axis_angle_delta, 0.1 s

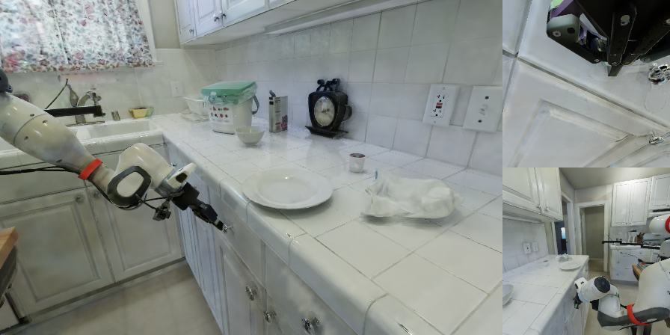R 611 142 58, 57 -41 -71, 1 -86 51, 0. Camera 388 -478 495, 45 82 -36, 87 -49 -4

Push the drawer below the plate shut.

position: 1.2 0.4 0.5; rotation: 0.71 -0.70 -0.01 1.4; gripper: 4.0
